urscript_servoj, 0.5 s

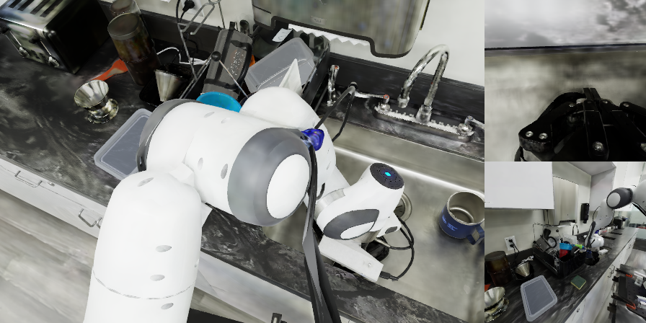R joints -10 46 -18 -122 30 146 -39, 387 -223 31, -24 18 -95, 25 96 12, 4. Camera 50 -221 1046, 48 26 -83, 27 -95 -14
servoj([-0.1675, 0.8086, -0.3120, -2.1293, 0.5186, 2.5410, -0.6833])
rq_move(244)

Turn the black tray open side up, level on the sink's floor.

servoj([-0.1669, 0.7096, -0.3683, -2.1052, 0.4538, 2.4522, -0.6824])
rq_move(128)
